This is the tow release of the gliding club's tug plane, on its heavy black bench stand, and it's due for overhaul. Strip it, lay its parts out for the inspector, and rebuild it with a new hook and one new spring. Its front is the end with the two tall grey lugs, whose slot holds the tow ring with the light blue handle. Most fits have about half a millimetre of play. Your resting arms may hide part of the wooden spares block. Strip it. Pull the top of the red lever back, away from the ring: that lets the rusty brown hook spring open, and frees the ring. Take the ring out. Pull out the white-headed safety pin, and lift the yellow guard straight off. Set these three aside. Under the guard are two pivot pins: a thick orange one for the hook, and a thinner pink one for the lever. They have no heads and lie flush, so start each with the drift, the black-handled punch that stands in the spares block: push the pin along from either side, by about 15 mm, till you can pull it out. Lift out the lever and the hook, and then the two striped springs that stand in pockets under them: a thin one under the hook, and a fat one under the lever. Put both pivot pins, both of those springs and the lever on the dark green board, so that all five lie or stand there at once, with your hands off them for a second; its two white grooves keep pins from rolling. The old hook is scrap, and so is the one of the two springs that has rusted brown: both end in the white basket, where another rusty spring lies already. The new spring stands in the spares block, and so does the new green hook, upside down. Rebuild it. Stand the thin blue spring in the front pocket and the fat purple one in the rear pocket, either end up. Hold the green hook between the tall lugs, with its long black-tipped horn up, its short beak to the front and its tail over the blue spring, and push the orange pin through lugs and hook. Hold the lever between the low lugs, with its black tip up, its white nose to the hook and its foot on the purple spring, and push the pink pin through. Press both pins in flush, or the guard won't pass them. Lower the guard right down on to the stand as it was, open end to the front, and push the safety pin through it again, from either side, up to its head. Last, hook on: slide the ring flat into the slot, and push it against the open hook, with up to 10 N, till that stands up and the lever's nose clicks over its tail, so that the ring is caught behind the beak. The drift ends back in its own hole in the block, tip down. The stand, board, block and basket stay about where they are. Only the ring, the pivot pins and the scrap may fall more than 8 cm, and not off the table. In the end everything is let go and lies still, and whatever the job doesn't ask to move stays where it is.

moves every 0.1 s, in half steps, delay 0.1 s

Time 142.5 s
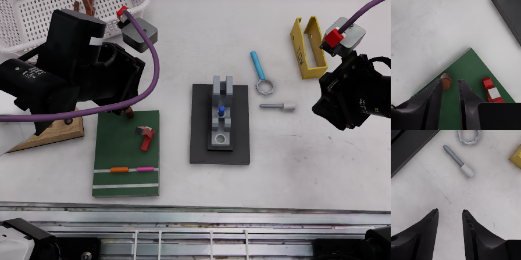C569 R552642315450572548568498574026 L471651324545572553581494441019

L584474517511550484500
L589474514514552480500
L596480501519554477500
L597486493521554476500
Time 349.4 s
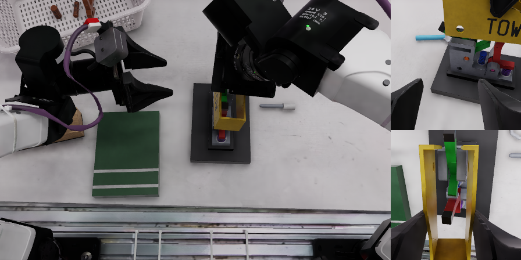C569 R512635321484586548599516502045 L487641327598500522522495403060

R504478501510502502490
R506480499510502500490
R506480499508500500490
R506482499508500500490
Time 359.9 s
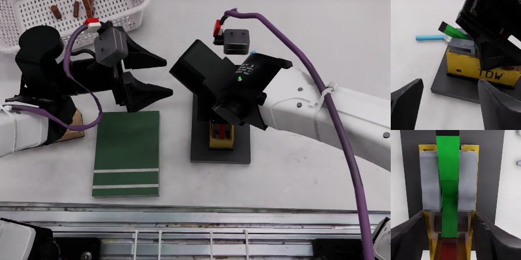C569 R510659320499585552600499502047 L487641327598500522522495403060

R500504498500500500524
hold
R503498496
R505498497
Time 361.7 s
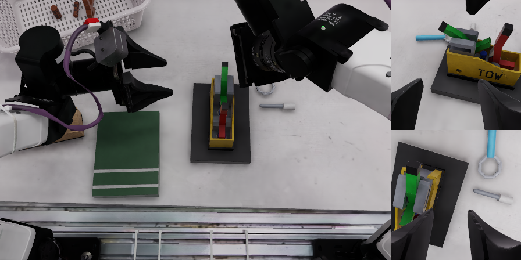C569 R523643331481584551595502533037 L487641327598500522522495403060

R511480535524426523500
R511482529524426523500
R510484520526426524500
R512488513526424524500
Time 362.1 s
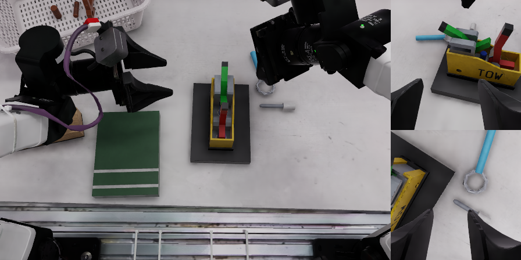C569 R531646335462580547582506557037 L487641327598500522522495403060

R513490505526424524500
R515490499526424524500
R516494493528424524500
R518502483526424524500
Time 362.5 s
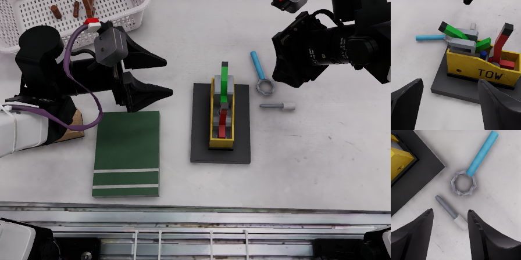C569 R539650336445575538563507577037 L487641327598500522522495403060

R519512475524424523500
R523522466520424522500
R525530456514426523500
R509518457510442520500
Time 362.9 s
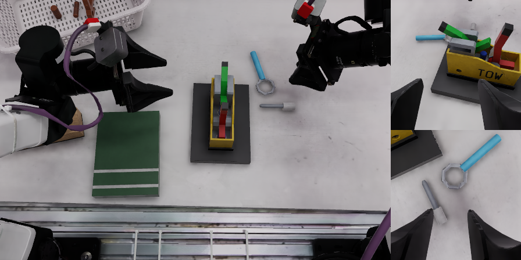C569 R547653335432568526537501593037 L487641327598500522522495403060

R502512458510448522500
R499500465512452521500
R502500470510456522500
R500494482508470520500
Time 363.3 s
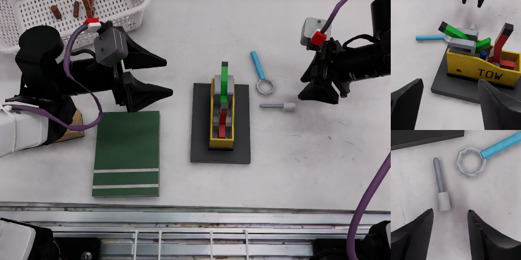C569 R551660330426566511515501599037 L487641327598500522522495403060

R491488486508476520500
R482486490508482520500
R481490492504486519500
R485494495502488519500
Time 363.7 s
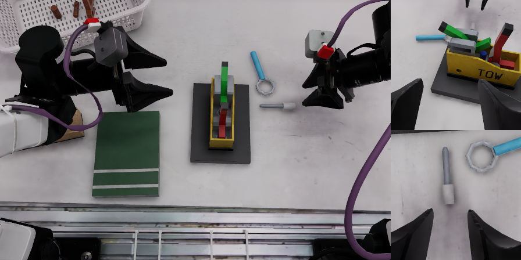C569 R553663328424565505504498600037 L487641327598500522522495403060

R485494493501490516500
R487494493501492516500
R485494493501492516500
R485490493500494518500
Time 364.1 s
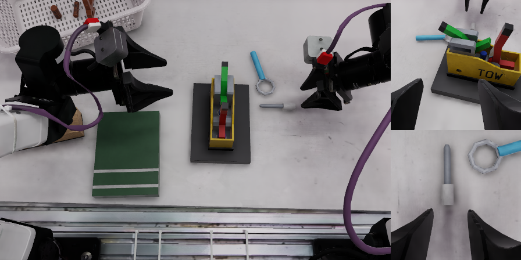C569 R553666328423564502500496600037 L487641327598500522522495403060

R485488493498496518500
R485482493496498518500
R485480493497500516500
R485480493497500516500
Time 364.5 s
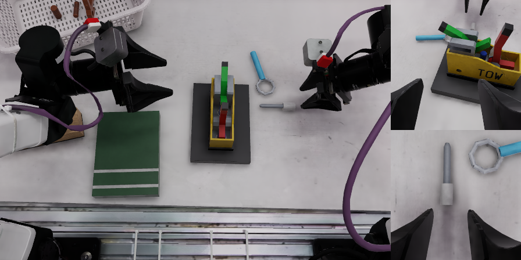C569 R553667328423564502498495600037 L487641327598500522522495403060

R485480493497500516500
R487482493497500516500
R489484494498500512500
R491488496498500508500
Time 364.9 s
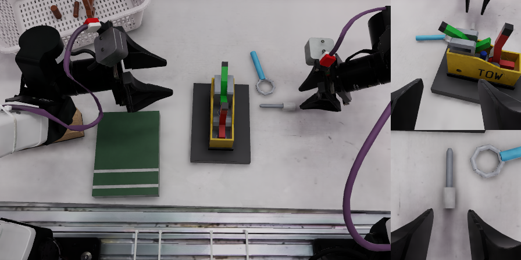C569 R552665328420561501498496600037 L487641327598500522522495403060

R494494499
R498496502
hold
hold
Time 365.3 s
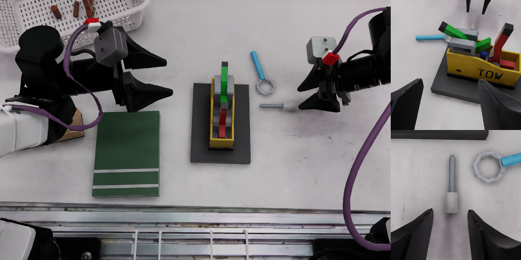C569 R551664327419558500498497600037 L487641327598500522522495403060

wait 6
R493516503
R488530500
R486534499500498500500
R485544493
R486546489494500499500
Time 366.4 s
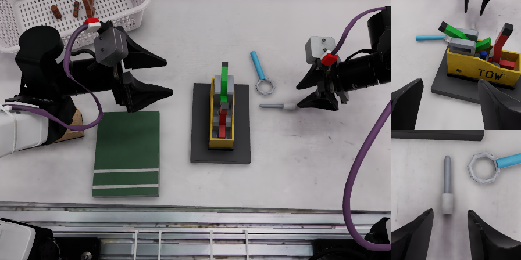C569 R551665328419558502498494600037 L487641327598500522522495403060

R486544487494500499500
R490536490494502499500
R491534492
R492536490494502499500
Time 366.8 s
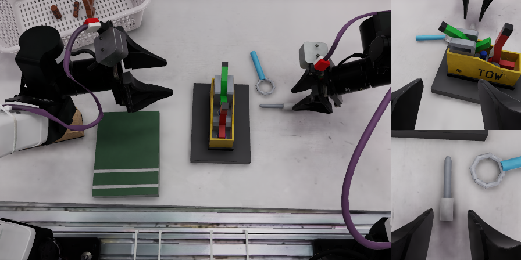C569 R549669328419558501497494600037 L487641327598500522522495403060

R490538488492502498500
R490538488492500498500
R493532486494500499500
R494528487494502499500
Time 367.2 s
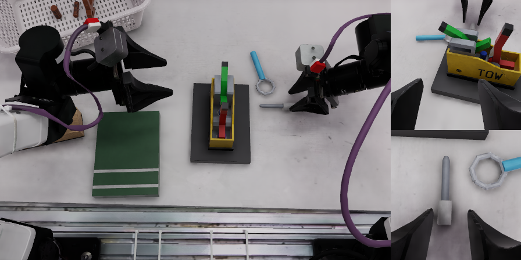C569 R548672329418558501497494600037 L487641327598500522522495403060

R497522485494502499500
R496520487494502499500
R496518487494502499500
R497518485494502499500
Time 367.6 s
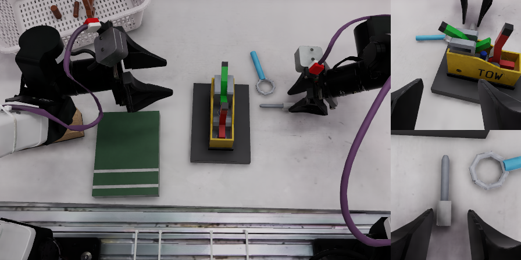C569 R548673329418558501497494600037 L487641327598500522522495403060

R496516487494500499500
R497510493
R500504498
hold
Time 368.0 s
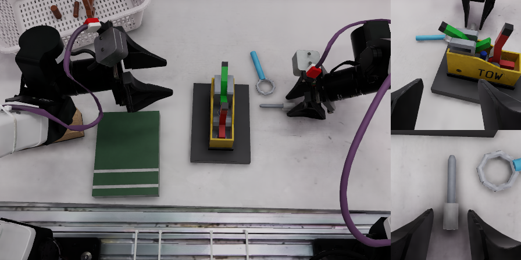C569 R548674327418558500497496600037 L487641327598500522522495403060

hold
hold
R502502500500500500464
R502500500500500500464
R502500500500500500478
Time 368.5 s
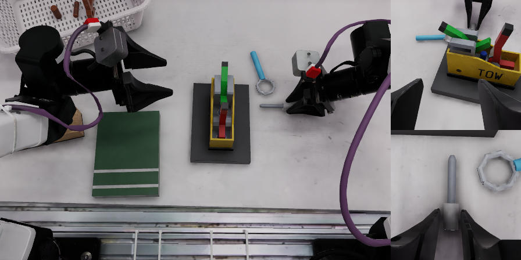C569 R548674327418558500497496600018 L487641327598500522522495403060

R502500500500500500487
R502500500500500500487
R502500500500500500487
R500474500
R496446499
R485428501
R476412507
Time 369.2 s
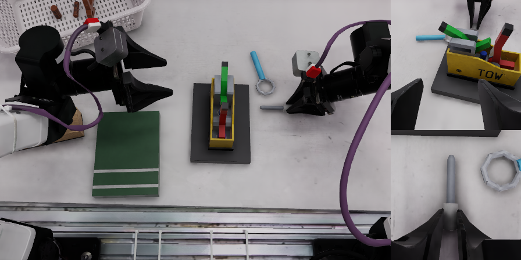C569 R548673326418558499497499600014 L487641327598500522522495403060

R460424508
R450446506504502503490
R462468505
R467484510
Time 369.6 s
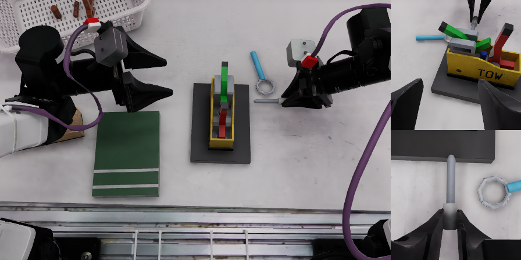C569 R542665326418558498496498600014 L487641327598500522522495403060

R473490511
R471494511506502501490
R472496509
R475492511506502501490
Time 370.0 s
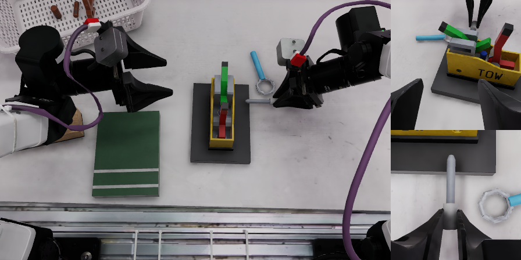C569 R538666326418557498497499600014 L487641327598500522522495403060

R478492510506502501490
R478492508
R478492508
R482492507
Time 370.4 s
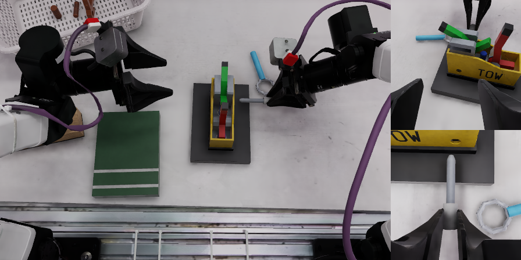C569 R535666326418557498497499600014 L487641327598500522522495403060

R488492508506502499490
R495492507506502499490
R496490507506502499490
R497490505
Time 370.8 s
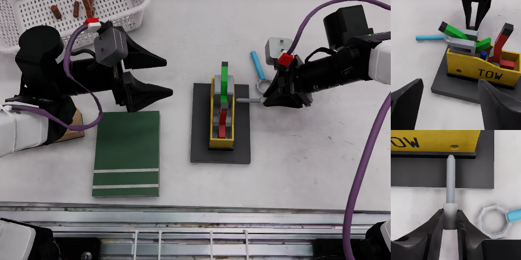C569 R534666327418557498497499600014 L487641327598500522522495403060

R495490505
R495490505
R497488505
R499490504
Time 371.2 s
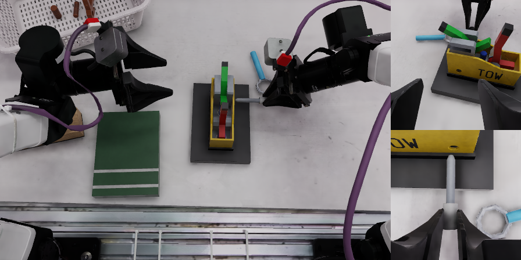C569 R533666327418557499497498600014 L487641327598500522522495403060

R500494502
hold
hold
hold
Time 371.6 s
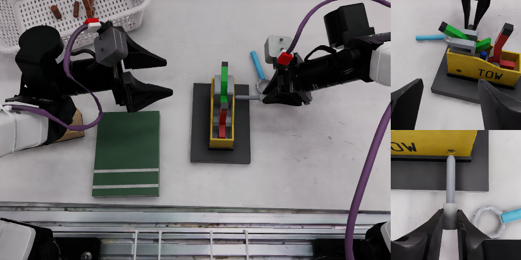C569 R533665327418557500498496600014 L487641327598500522522495403060

R500504498498500502490
R498506498496500501490
R498506500
R498504500
R498504500
R496504499
R496504499
R496504499
R496504501
R496504501
R496502501
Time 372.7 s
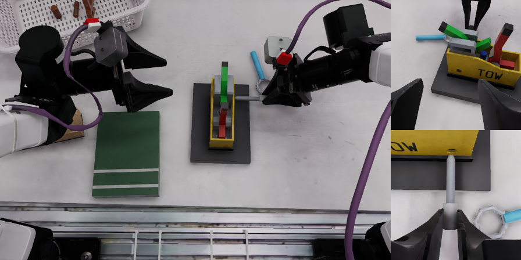C569 R533665327418557500498498600014 L487641327598500522522495403060

R495498503
R495494503
R495494503
R495494503
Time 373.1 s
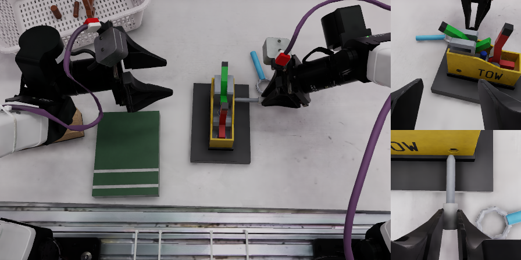C569 R533666327418557499498499600014 L487641327598500522522495403060

R495494503
R495496503
R497496504
R497496504
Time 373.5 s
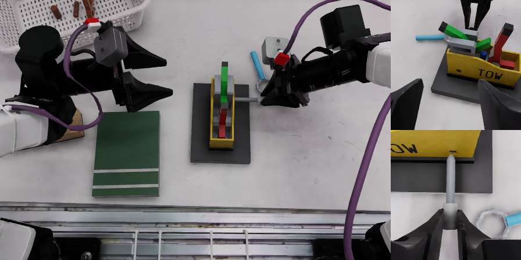C569 R532666327418557499498499600014 L487641327598500522522495403060

R498496502
R496496501
R496498501
R496498501
hold
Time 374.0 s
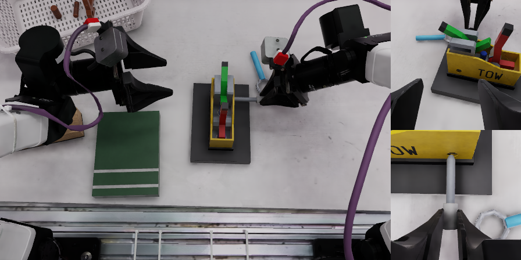C569 R532666327418557499498498600014 L487641327598500522522495403060

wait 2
R496498501
R494500501
R492500500
R492500500
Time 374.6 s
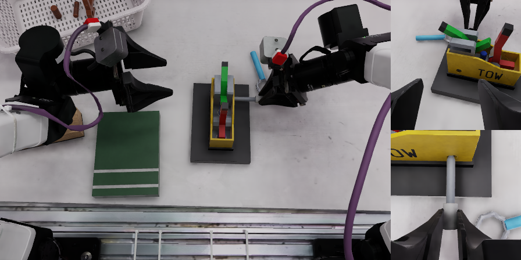C569 R531666327418557499498498600014 L487641327598500522522495403060

R494500501
hold
hold
hold
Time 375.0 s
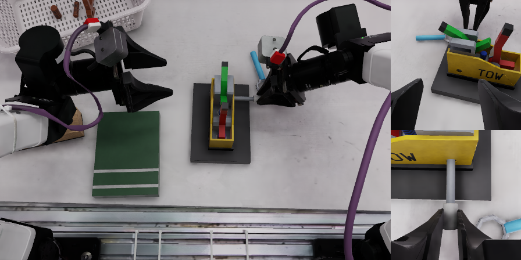C569 R530665327418557499498498600014 L487641327598500522522495403060

R494502501
R490500500502502498490
R488500500
R488500500
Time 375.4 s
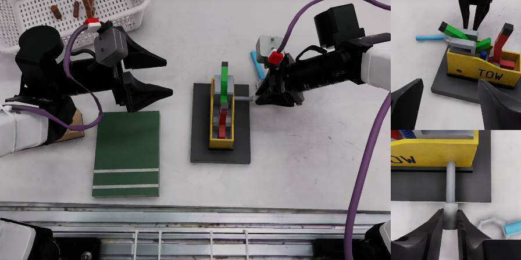C569 R529666327418557499498499600014 L487641327598500522522495403060

R488500500
R487500502
R485500501
R484500501
